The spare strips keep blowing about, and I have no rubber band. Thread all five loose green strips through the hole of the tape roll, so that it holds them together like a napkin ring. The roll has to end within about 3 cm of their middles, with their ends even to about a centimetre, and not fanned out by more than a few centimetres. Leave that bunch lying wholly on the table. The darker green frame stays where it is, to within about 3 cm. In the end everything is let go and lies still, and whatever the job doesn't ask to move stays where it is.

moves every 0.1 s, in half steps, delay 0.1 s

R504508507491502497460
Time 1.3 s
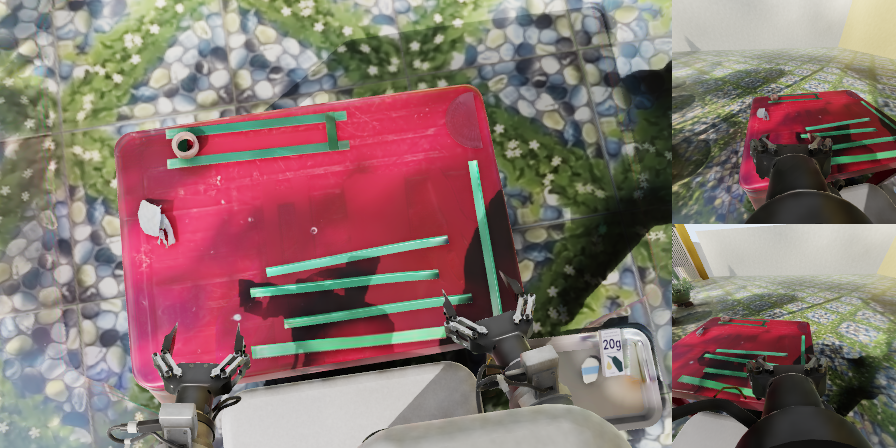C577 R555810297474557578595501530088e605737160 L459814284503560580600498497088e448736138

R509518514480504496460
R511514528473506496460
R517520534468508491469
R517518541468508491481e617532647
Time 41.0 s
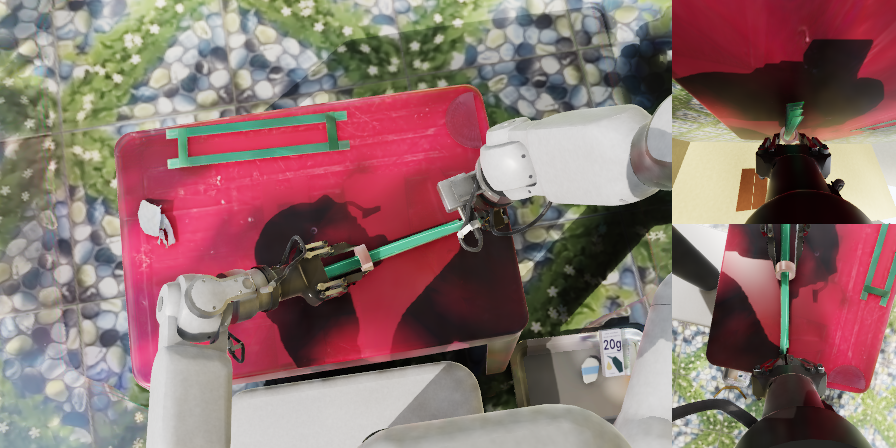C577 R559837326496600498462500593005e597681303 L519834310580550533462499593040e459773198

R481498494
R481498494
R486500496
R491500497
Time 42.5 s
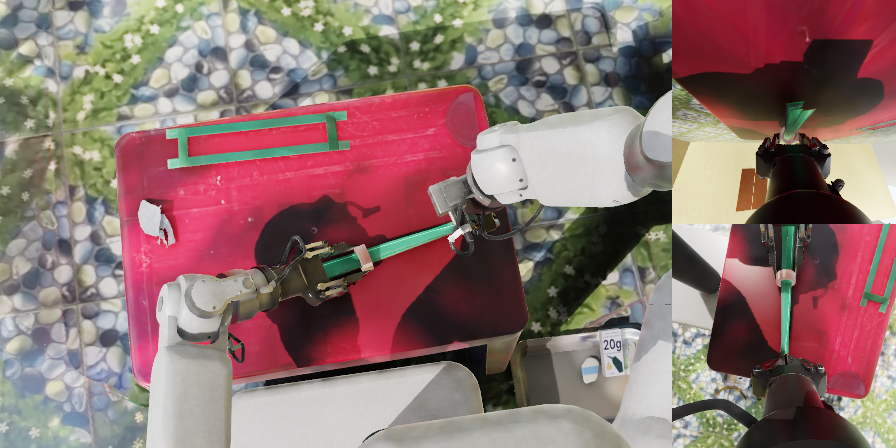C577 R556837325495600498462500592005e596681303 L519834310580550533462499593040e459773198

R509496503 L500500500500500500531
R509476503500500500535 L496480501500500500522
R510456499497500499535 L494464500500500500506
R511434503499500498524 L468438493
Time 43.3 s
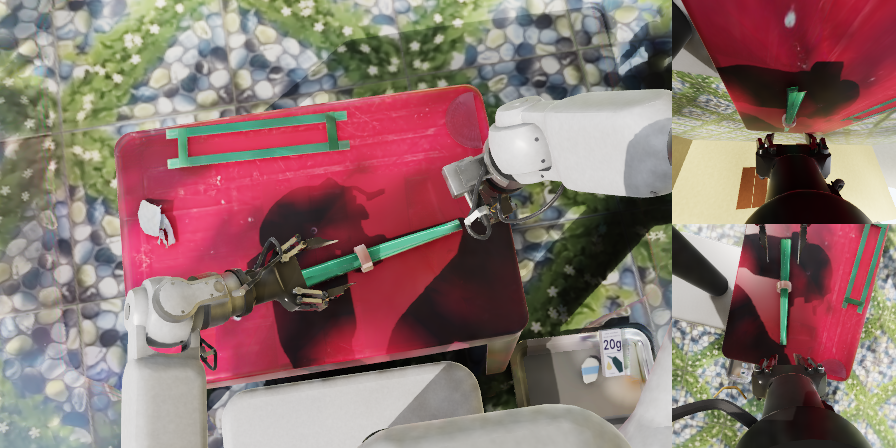C577 R559819327495600498462500592039e602668299 L510821306580550532463501593069e454771193

R502494499 L488488502
R503502497 L499494503
R503502497 L499494503
R503502497 L499494503
R503502497 L499494503
R503502497 L499496503
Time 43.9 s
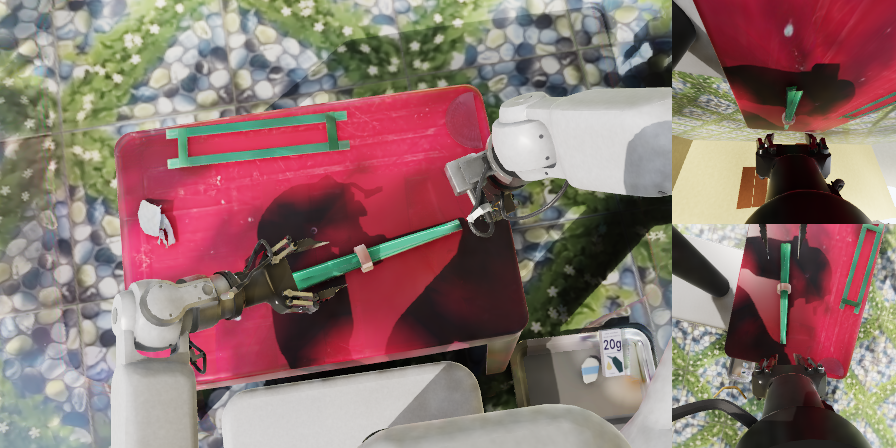C577 R559817327494600498462499592039e604667298 L507818305580550532463500593069e452771192

hold
hold
hold
hold
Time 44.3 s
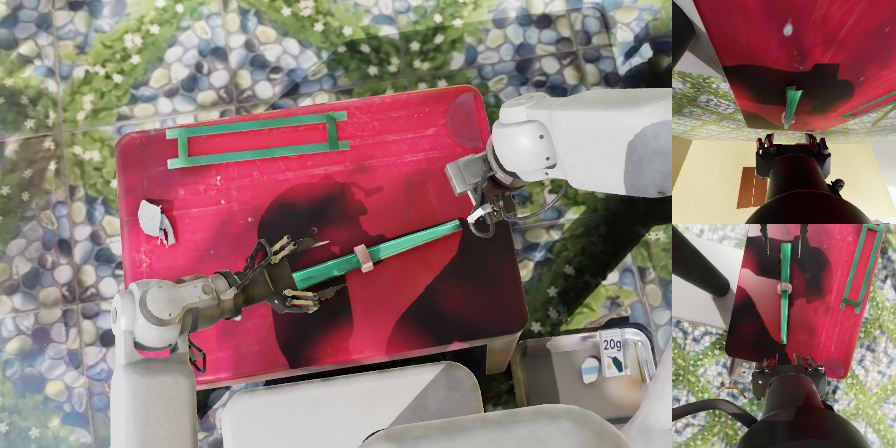C577 R559818326494600498462500592039e604667298 L507818306580550532462500593069e452771192

hold
hold
hold
hold
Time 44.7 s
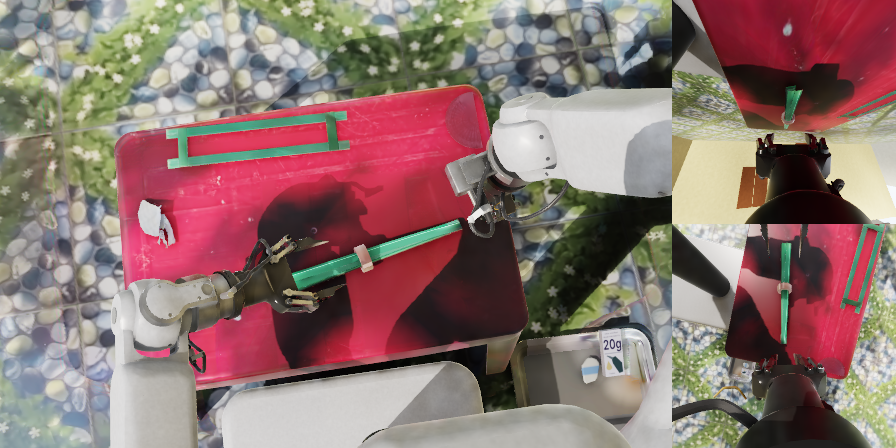C577 R559818326495600498462500592039e604667298 L507818306580550533462500593069e452771192

hold
hold
hold
hold
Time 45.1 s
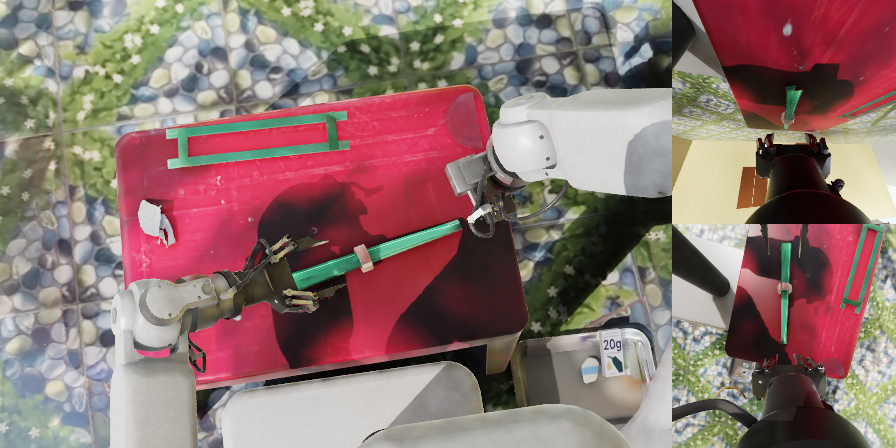C577 R559818326495600498462500592039e604667298 L507818306580550533462500593069e452771192

done
